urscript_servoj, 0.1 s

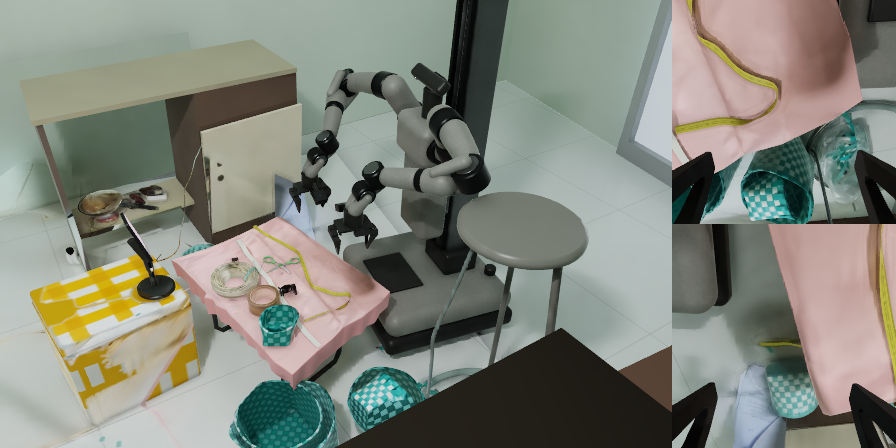R joints -55 67 -75 -135 -11 54 -61, 327 -174 119, 0 -2 -100, 100 8 -1, 84. L joints -66 73 -77 -142 1 56 -59, 305 171 178, 1 -1 -100, -100 2 -1, 89. Camera 833 1501 1242, -28 -78 -56, -94 34 0
servoj([-0.9594, 1.1778, -1.3124, -2.3524, -0.1849, 0.9408, -1.0687]) # right
rq_move(16) # right
servoj([-1.1469, 1.2828, -1.3483, -2.4768, 0.0149, 0.9745, -1.0331]) # left
rq_move(3) # left

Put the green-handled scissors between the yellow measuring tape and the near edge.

servoj([-0.9736, 0.9603, -1.2761, -2.1474, -0.2854, 0.7863, -1.1909]) # right
rq_move(62) # right
servoj([-1.1488, 1.2904, -1.3439, -2.4701, 0.0143, 0.9601, -1.0399]) # left
